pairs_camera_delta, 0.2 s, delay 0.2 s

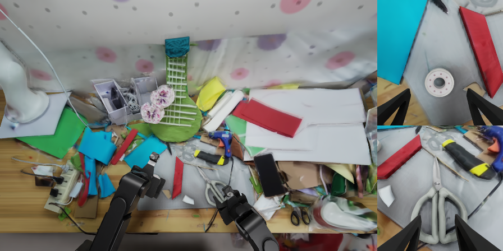R 117 255 756, -42 -26 87, 83 -49 25, 46. L -139 201 767, 13 15 98, 90 39 -18, 77. Camera 836, 1 -43 -90

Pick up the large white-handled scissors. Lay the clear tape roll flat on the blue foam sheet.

R: position x=-3 y=-3 z=+8 rotation rx=+0.2 ry=+0.3 rz=-0.3 grip=+1 | L: position x=+0 y=+1 z=+8 rotation rx=-0.8 ry=-0.4 rz=+0.3 grip=+1
